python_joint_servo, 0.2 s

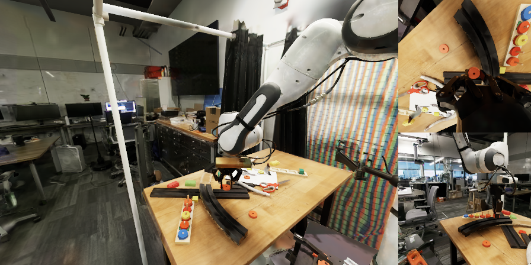R joints -7 8 3 -137 -1 147 43, 509 -30 106, 2 0 -100, 71 70 1, 36. Camera 128 480 524, 72 -65 -24, -68 -73 -3
arm.servo_j([-0.114, 0.141, 0.055, -2.390, -0.026, 2.570, 0.754])
arm.gripper.move(0.036)

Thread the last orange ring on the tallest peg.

arm.servo_j([-0.075, 0.221, 0.076, -2.282, -0.034, 2.525, 0.816])
arm.gripper.move(0.000)
